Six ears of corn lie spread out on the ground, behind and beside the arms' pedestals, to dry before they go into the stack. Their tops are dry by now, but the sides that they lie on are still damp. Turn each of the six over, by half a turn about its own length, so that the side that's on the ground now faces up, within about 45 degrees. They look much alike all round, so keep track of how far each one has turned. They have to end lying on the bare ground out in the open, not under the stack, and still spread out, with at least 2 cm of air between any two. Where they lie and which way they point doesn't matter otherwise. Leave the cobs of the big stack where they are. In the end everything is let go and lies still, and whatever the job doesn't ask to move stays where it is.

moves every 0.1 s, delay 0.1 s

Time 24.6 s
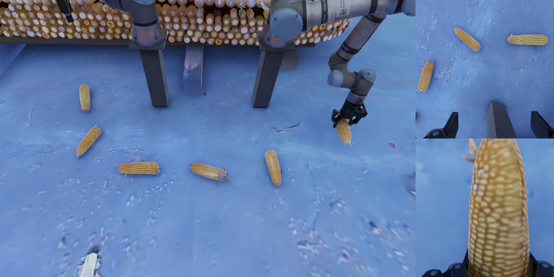C553 R680747453496598480402500521062 L369617481500600500464500593088

R425463393480545499490
R439470419484535499490
R413460401479545499490
R431468426484535500490
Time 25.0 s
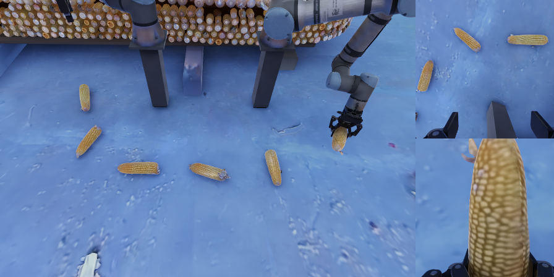C553 R665740430488594468415506552062 L369617481500600500464500593088

R406458414479543500490
R426467436484533500490
R404458429479539500490
R389453429477542500490
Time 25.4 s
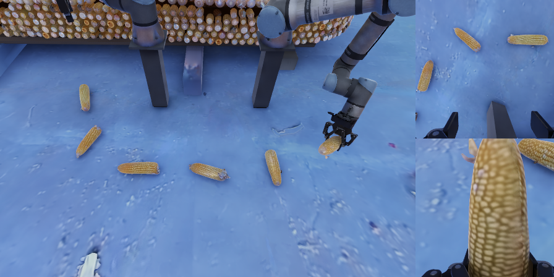C553 R646731410476588460435517574062 L369617481500600500464500593088

R408461445481534500490
R403459449480535500490
R412463460482531501490
R427469469485525501490
